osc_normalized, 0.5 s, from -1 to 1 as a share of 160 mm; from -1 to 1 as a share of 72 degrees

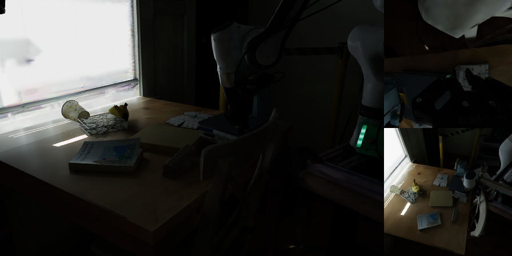R 289 316 85, -3 -29 -96, -15 95 -28, 27. Camera -438 1104 449, 75 -58 -33, -62 -79 0

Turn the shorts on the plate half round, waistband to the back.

[-0.003, 0.020, -0.029, -0.063, -0.025, 0.008, 0.38]
